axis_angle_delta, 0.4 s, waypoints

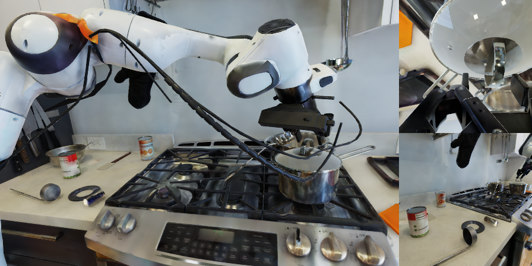R 680 -411 211, 54 -8 -84, 13 99 -2, 55. Camera -10 -569 426, 76 60 -25, 60 -79 -9

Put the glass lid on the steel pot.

position: -4.3 1.5 5.3; rotation: 0.80 -0.54 0.24 1.1; gripper: 5.5
